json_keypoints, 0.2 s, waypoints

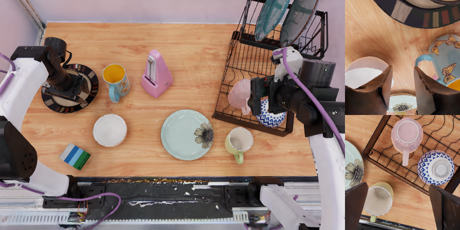R 260 -293 237, 67 16 -73, 25 -97 2, 85. L 323 281 120, 12 6 -99, 96 -25 10, 30. Camera -28 -12 819, 37 -2 -93, -1 -100 2
{"right": {"points": [180.2, -311.8, 324.3, 247.1, -241.7, 236.1, 273.7, -343.7, 238.1]}, "left": {"points": [308.7, 274.3, 239.4, 347.1, 275.2, 123.0, 298.6, 287.8, 117.9]}}

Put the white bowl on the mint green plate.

{"right": {"points": [180.6, -311.3, 324.6, 247.0, -241.2, 235.8, 273.0, -343.7, 237.4]}, "left": {"points": [242.5, 164.1, 237.5, 276.4, 161.0, 119.7, 248.3, 202.6, 121.2]}}
